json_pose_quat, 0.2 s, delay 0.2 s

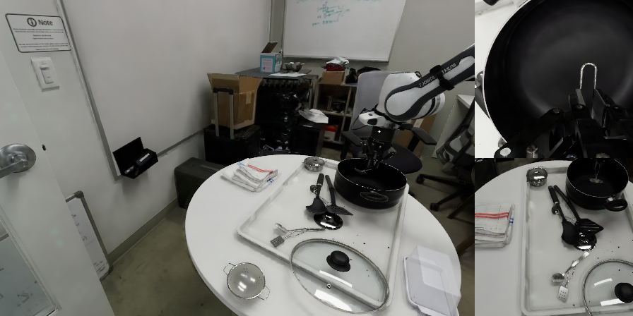R 613 -336 136, 1 4 -100, -99 16 -1, 15. Camera 434 606 598, 61 -64 -47, -72 -69 -1
{"arm": {"position": [0.613, -0.336, 0.136], "rotation": [0.017, -0.646, 0.763, 0.011], "gripper": 0.015}}

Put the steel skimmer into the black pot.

{"arm": {"position": [0.608, -0.349, 0.059], "rotation": [-0.001, -0.652, 0.758, 0.001], "gripper": 0.000}}
